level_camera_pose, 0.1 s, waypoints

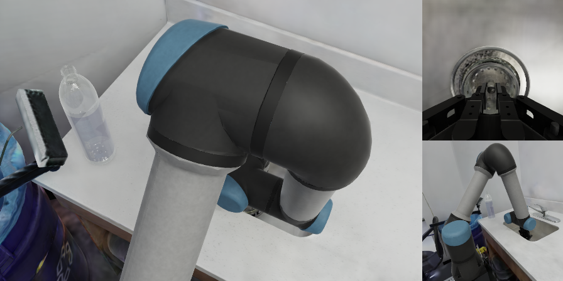R 100 950 478, 0 100 0, 91 0 -41, 12. Camera 818, 1 82 57, 100 -1 0
R525737369500600500591500459012

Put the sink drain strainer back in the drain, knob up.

R524741370501600500591500459003
